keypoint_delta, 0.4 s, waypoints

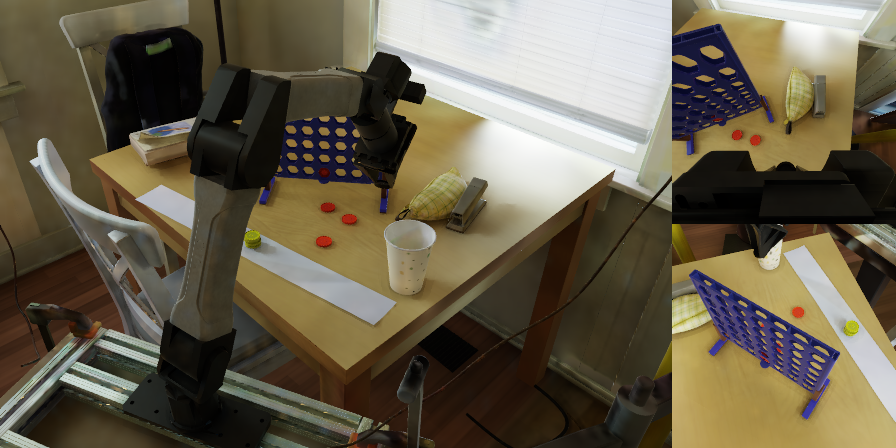R 85 569 922, 29 77 57, 87 3 -49, 28. Camera 726, 0 59 81, 100 0 0

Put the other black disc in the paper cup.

R527463454515526452481525458
